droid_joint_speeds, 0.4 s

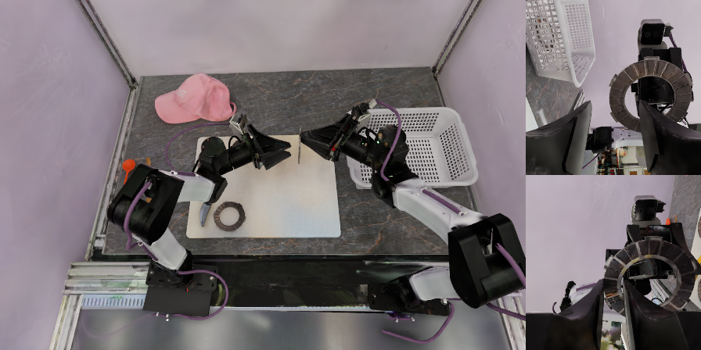R joints 25 84 45 40 -36 85, 312 -13 281, 48 88 2, 8 -2 -100, 19. L joints -21 96 32 66 39 -87, 320 43 202, 51 -86 4, -8 0 100, 48. Camera -133 5 945, 44 10 -89, 11 -99 -6

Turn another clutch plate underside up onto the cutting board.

[0.00, 0.00, 0.00, -0.01, 0.00, 0.00, 1.00, -0.14, 0.02, 0.04, -0.03, -0.17, -0.02, 0.42]
